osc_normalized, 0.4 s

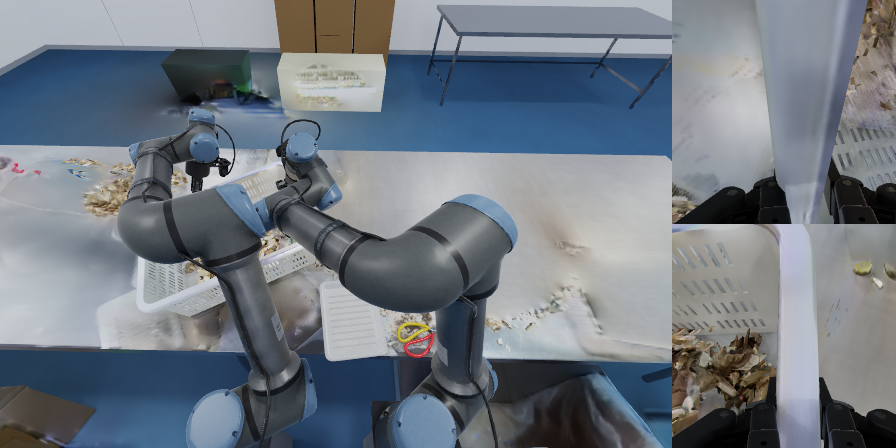R 674 121 238, 46 19 -87, 40 -92 1, 25. L 657 483 185, -27 30 -91, -92 -37 15, 25. Camera -67 -30 923, 65 1 -76, 2 -100 1

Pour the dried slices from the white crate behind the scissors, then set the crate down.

[0.088, -0.062, 0.072, -0.028, -0.028, 0.025, 1.00, 0.061, -0.073, 0.018, -0.031, -0.013, 0.013, 0.99]
